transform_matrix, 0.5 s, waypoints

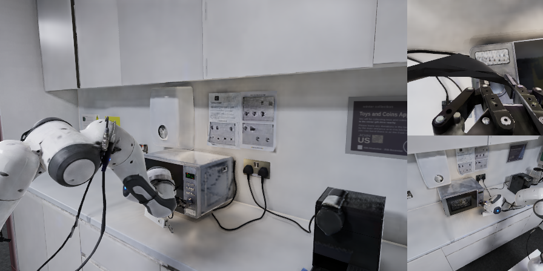R 777 -34 85, 88 -9 -46, 14 99 8, 30. Camera -96 -770 551, 80 59 -13, 59 -81 -1
matrix: -0.445 0.143 0.884 0.777 0.139 0.986 -0.090 -0.034 -0.885 0.083 -0.459 0.085; gripper: 0.030

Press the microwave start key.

matrix: -0.441 0.145 0.886 0.754 0.131 0.987 -0.096 -0.034 -0.888 0.074 -0.454 0.092; gripper: 0.054
